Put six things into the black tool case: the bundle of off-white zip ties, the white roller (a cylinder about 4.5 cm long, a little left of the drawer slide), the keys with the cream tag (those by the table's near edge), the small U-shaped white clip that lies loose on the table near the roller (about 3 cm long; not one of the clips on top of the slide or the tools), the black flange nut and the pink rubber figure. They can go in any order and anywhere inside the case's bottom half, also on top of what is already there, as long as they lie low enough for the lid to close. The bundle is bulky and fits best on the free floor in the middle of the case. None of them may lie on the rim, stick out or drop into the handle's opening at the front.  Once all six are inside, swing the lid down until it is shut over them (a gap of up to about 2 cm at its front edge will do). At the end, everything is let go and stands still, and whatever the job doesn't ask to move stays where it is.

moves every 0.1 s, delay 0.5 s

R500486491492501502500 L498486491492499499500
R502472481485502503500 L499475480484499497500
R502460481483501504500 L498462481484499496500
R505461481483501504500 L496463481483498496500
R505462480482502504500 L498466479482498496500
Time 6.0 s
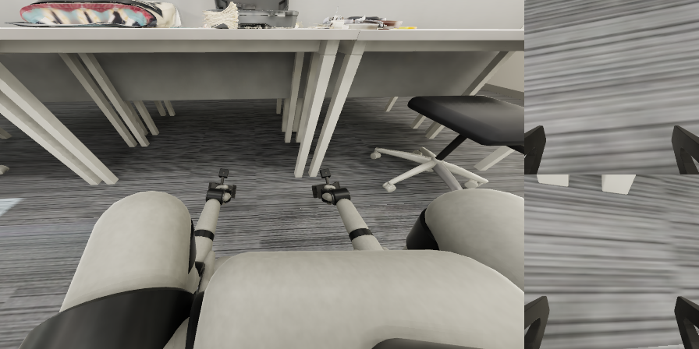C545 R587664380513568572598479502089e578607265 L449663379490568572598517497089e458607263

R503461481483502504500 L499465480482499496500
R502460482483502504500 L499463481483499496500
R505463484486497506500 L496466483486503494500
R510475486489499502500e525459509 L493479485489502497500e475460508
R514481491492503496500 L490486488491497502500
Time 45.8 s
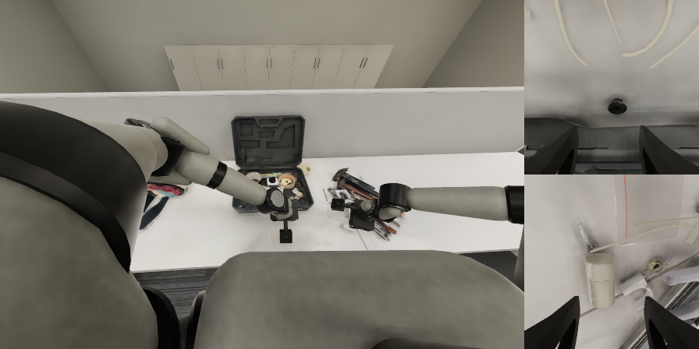C545 R592640323507598517539482590045e616528267 L520643332500593536400500499042e453536303

R496505501 L501505501
R497506502 L501506502
R497508502 L500508503
R498507503 L500507503
R497504504 L501504501
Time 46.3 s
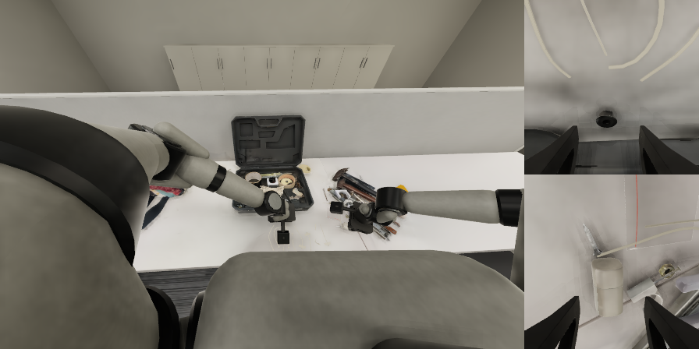C545 R591643322507598517539482590045e616531268 L518646333499593536400500498042e453538303

R497503503 L501503501
R498504504 L501504502
R499505504 L500504502
R498504504 L501503501
R497501504
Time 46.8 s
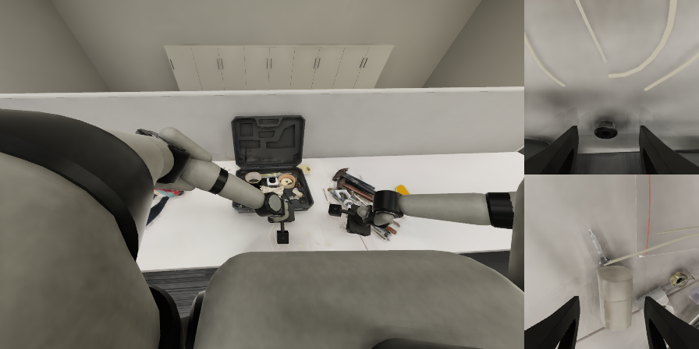C545 R591647321507598516539483590045e616533269 L518649334499593536400500498042e454541303

R498499504
R498499504
R499499504
R499499503
hold
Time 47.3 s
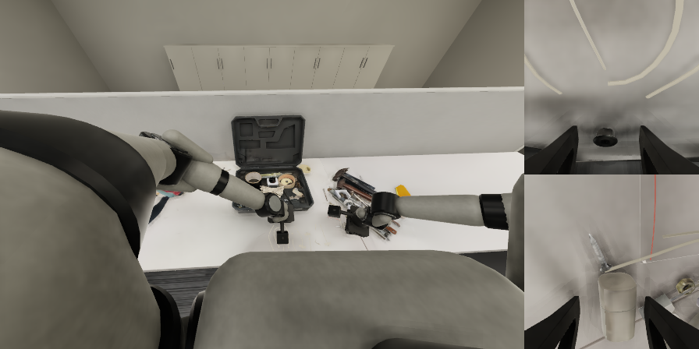C545 R591649322507599516539483590045e616535270 L518651335499593536400500498043e454542303

hold
hold
hold
L500499500
L500498500
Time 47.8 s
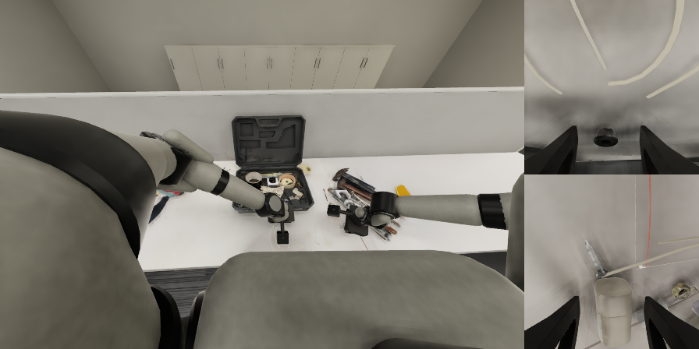C545 R591649323507598516539482590045e616535271 L518651335499593536400500498043e455542303

R500499500499500501460 L500498501500501500460
R500499500499500501460 L500498500500501500460
R500499500500500500469 L500498500500500500471
R500499499500500500478 L501498501500500500487
R500499499500500500478 L501498501500500500487
R500499499500500500478 L500499499500500500487
R499484498 L500491498
R499469497 L500483498
R492457507 L500472495
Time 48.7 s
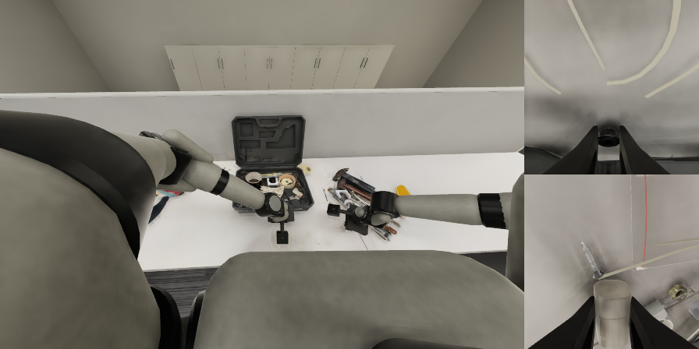C545 R591649323506598517539482590023e616534270 L518651335499593536400500499014e454541303

R487455516 L497467496500497501490
R478471524 L494469501500497501490
R473486530 L491475506501497500490
R470497529 L486478508501496500490
R482500515 L492486503
R483500517 L490492507
R481500520 L485496511499498501490
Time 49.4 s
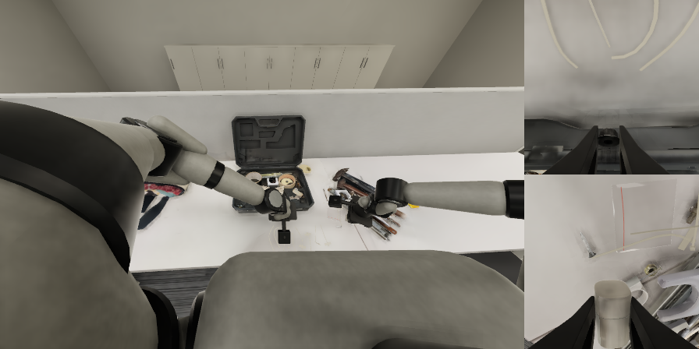C545 R588635326508598517539482590023e616528269 L519641332500593536400500499014e452535302

R474499529 L480495515499497500490
R478500516 L487495513
R481501515 L486498512501497500490
R481502519 L485499513
R474500528 L481499516500497500490
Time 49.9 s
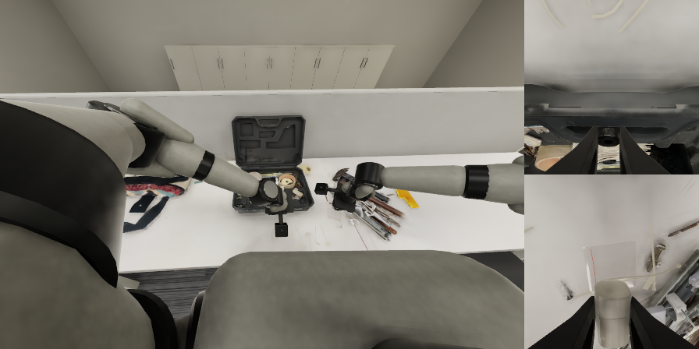C545 R577632338507598518539481590023e612532278 L514634335498593536400500495014e448528300

R478500516 L485498513500497500490
R481500517 L486498512500497500490
R481500522 L485498513
R475498530 L480498518500497500490
R478498517 L486497513500497500490
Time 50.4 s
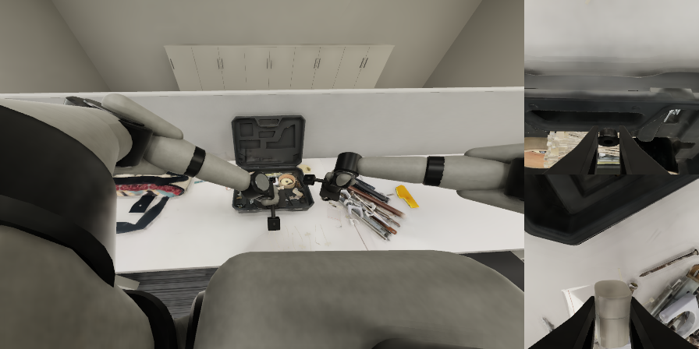C545 R567632349507598517539481590023e606537287 L507633340497593536400500492014e445527298

R481497518 L488498512500497500490
R482498524 L486498513
R475497531 L480498518501497500490
R478495519 L486499511
R479496518 L488502510500497500490
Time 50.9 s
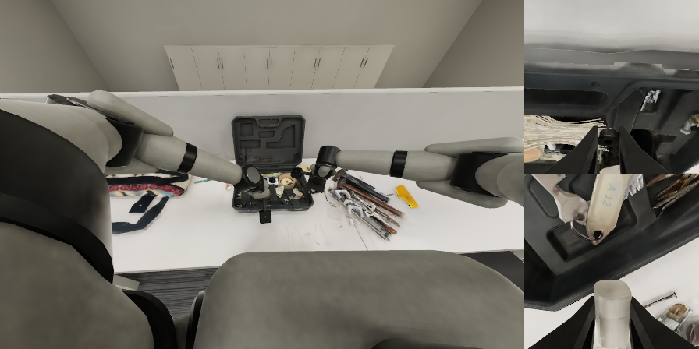C545 R557633359506598517539482591023e596542296 L499633346495593536401499489014e443526297

R480498524 L487504512
R474497531 L483505517500497499490
R476495519 L490504509
R477500517 L493509507
R481506520 L495514506
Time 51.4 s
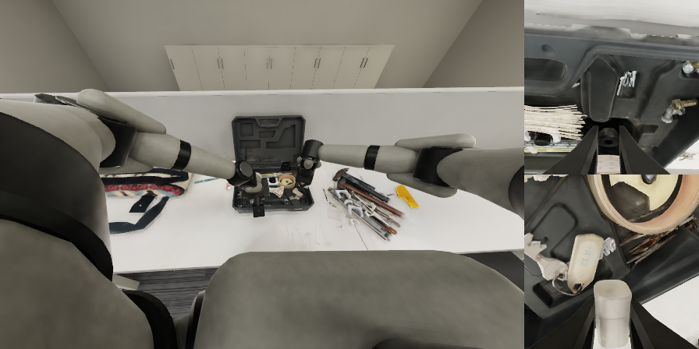C545 R548633369507598516539482591023e586545303 L492633352494593536401499485014e442525296

R480507522 L493516508
R477505516 L498512505
R485504506 L501505504
R493508502 L501504502
R497512501 L502505502
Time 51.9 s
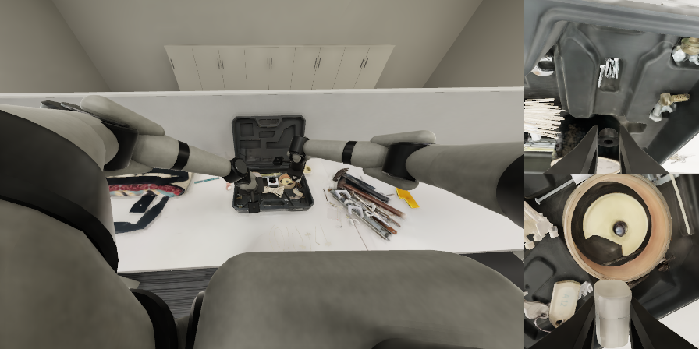C545 R540634380508598517539481590023e574546308 L486636357493593536402500482014e442527296

R499514501 L501506502
R495511500 L501505503
R495508501 L501504503
R496507501 L501503503
R497508500 L501503502
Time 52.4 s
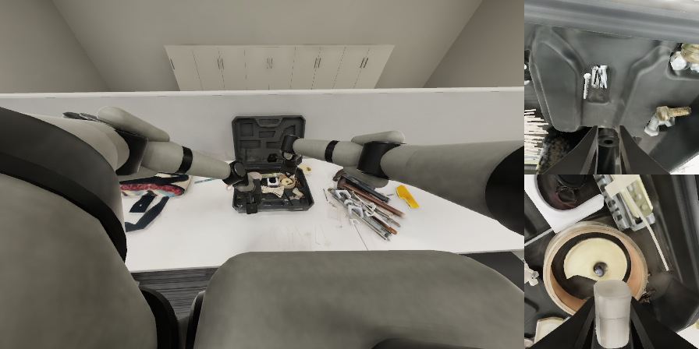C545 R535636386507598518538481590023e563548310 L485641359493593535402499482014e442531297

R497509500 L501503503
R497506499 L501502502
R497503498 L501500502
R497501499 L501499502
R498501499
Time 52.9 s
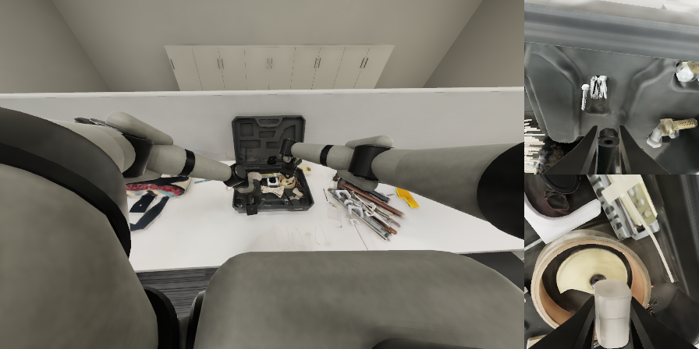C545 R534641387508598518538481590023e559550311 L484644359493593535402499482014e443533298

R498501499
L501499501
hold
hold
hold
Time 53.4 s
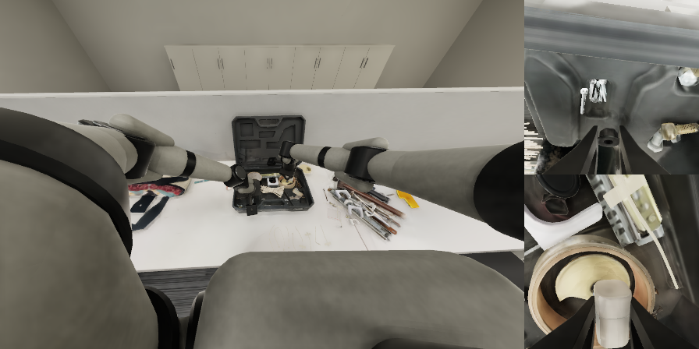C545 R534642387507598518538481590023e558551311 L484645359493593535402499482014e443534298

R500499500500500500514 L500500500500499500514
R500499500500500500509 L500499501500499500510
R500499500500500500508 L500500500500500500509
hold
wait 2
R503485496 L499490498
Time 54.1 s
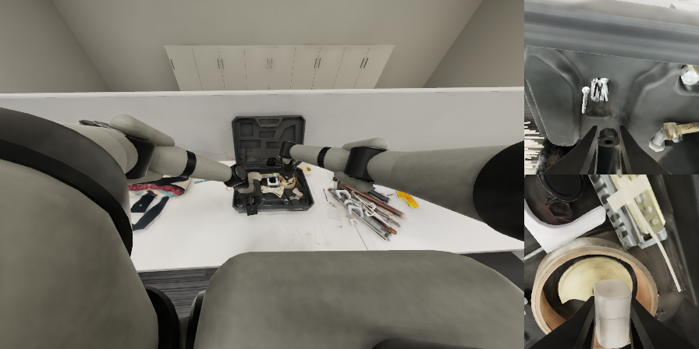C545 R533643387507598517538481590027e558551311 L485645360493593536402500482019e443534298

R505471492 L499481497
R516469488500496499500 L499477498499497499500
R527474487501493498500 L494481500498492499500
R533488483500488498500 L493485500497489497500
R530495483499484499500 L495487501497488496500
R526498483499482500500 L492488504497487496500
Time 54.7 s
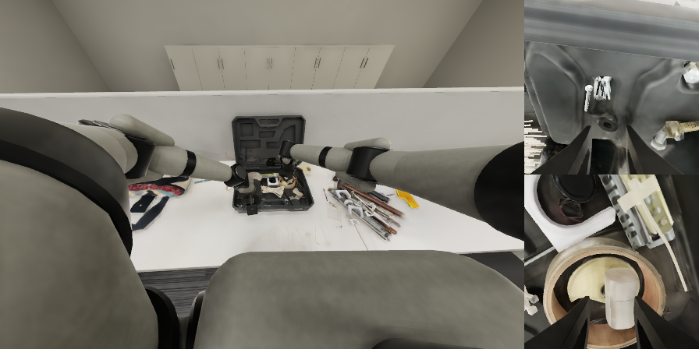C545 R532641385505599515538484591031e561550310 L486643360494593536402501483023e443533298

R524496485499482500500 L490490505497487496500
R525496485499482499500 L489493505497487496500
R526497484499482499500 L488495506497486496500
R524496484499482499495 L486498506496486496540
R524497484499482499495 L486500506496486496540
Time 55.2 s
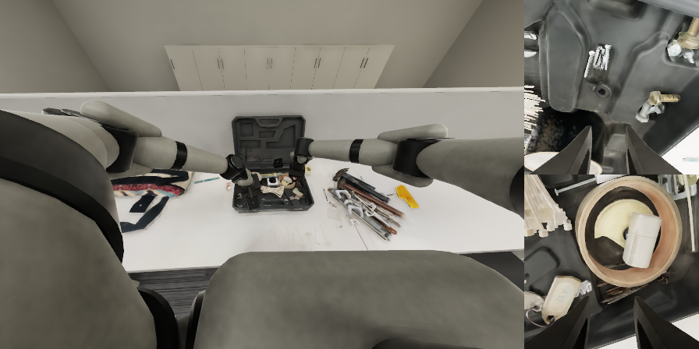C545 R541634377502599515519485597031e579542306 L483636360493595531405504468023e440529296

R524497484499481499500 L486500506496486496536
R524498483499481499500 L487501505496486496516
R524497483499482498500 L486501506496486497507
R523497483499482498500 L487501506496486497500
R522497483499481499500 L487501506496487496500
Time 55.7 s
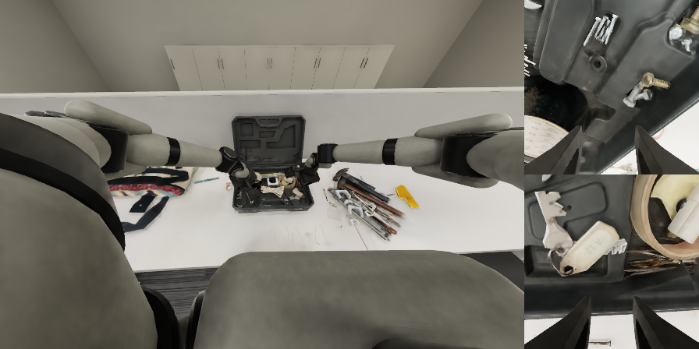C545 R551634368496599512486487598027e590534299 L479633363495597525415509448046e438529295

R522498483499481499500 L487500506497487496500
R523498483499482499500 L486501506496486496500
R523498484500482499500 L488501505496486496500
R525498485500483498500 L488501506496486496500
R524498485500483498500 L489501505496487496500
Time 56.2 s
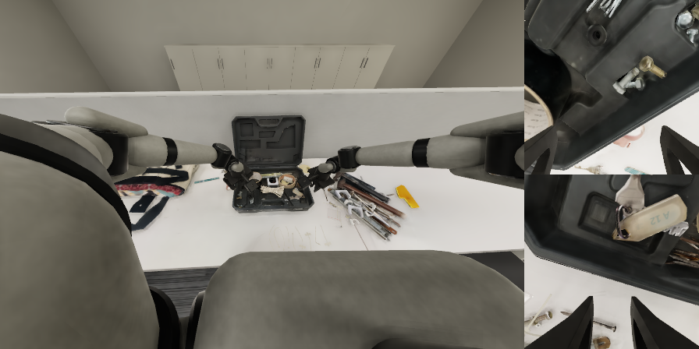C545 R561633360494599508453490588026e597529293 L473633367497598518430511429073e437531295

R522498485500482499500e509496490 L487501506496486496500
R522497485500482499500e509497490 L489500505496486496500
R522497485500482499500 L489500505496487496500
R519500482500482500500 L489501506496487496500
R521500483500482499500 L488502506496486496500
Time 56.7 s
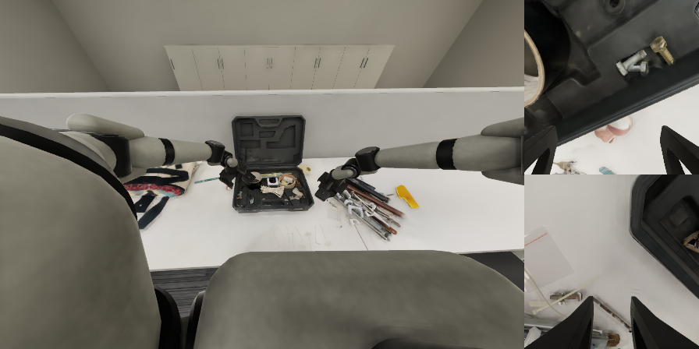C545 R570634350494600503426493567026e602526288 L468633370501599512449511415073e436534295

R523500481499482498500 L491502505496487495500
R522498484500482499500 L492502505496487495500
R521497485501482499500 L491503506496487496500
R522498483500482499500 L492505505496487496500
R521499481500482499500 L493506505496487495500
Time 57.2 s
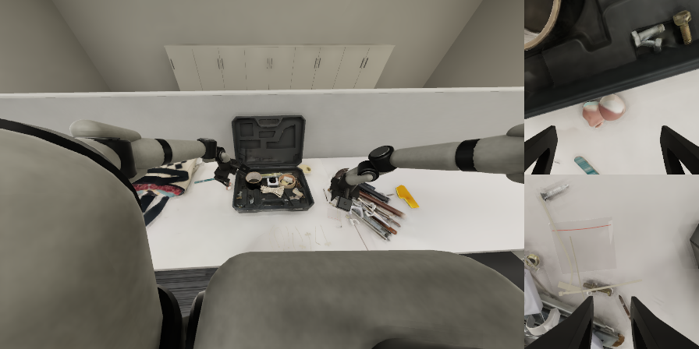C545 R580633342495600501408495538026e604524285 L461633374506600507471509405073e436536296

R516501483500483499500 L495508504496488495500
R514503484500486499500 L496509503496489496500
R510502488500490500500 L500507501497492497500
R506505492500495501500 L502507500498496498500
R504507495 L502506500
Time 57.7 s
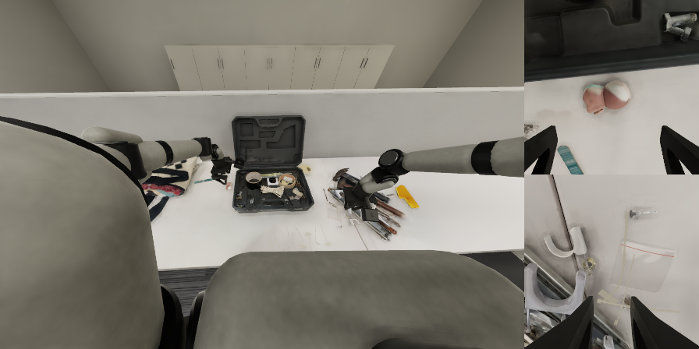C545 R592634334499600500400499506026e606522282 L456634378512599504494505400073e437540297

R502508497 L501506500
R502509494 L501505500
R503508495 L501504500
R503508495 L501504500
R503508495 L500504500
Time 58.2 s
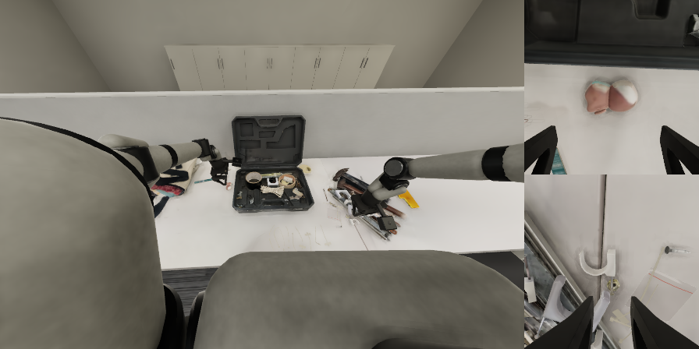C545 R598636329501600500401501487026e607522279 L454638379517599503508501400073e440544299

R502507495 L501503501
R501504497
R500501498
R500500499
hold
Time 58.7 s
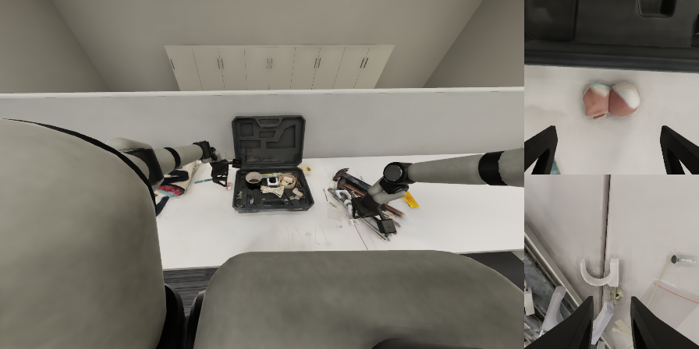C545 R599639328501600500401501487026e608523280 L453641380517599502509501400073e441546300

hold
R499503499 L502503499
R499506498 L504506499500501500500
R498506498 L504506499
R497506498 L504507500
R498507500 L503507501500501500500
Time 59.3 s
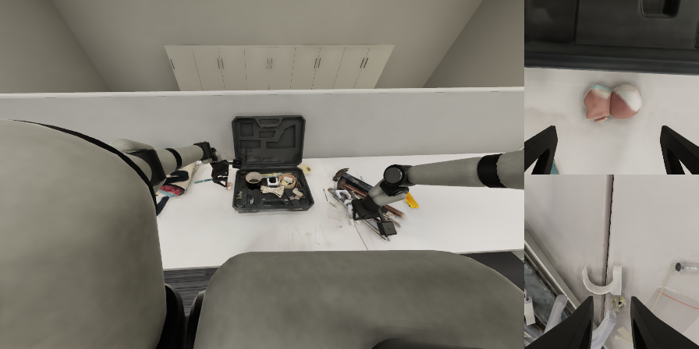C545 R599641327500600500401500488026e608524280 L454641380517599502508501400073e441546300

R499506500 L503506500
R498506499 L504507499500502500500
R498507500 L503508500
R499506500 L502506500
R499506500 L503506500
